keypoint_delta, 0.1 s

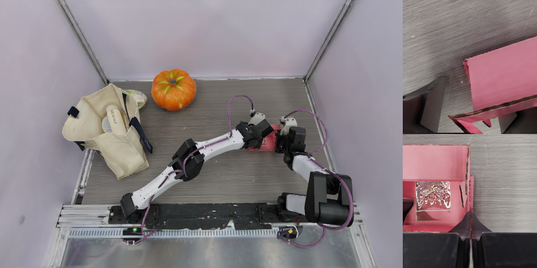R 335 916 479, -3 63 78, 100 1 3, 0. L 207 941 508, 17 77 62, 95 3 -30, 65. Camera 962, -2 87 50, 100 2 0

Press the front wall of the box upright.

R501488502499498501499498501 L497507498492505499501502497
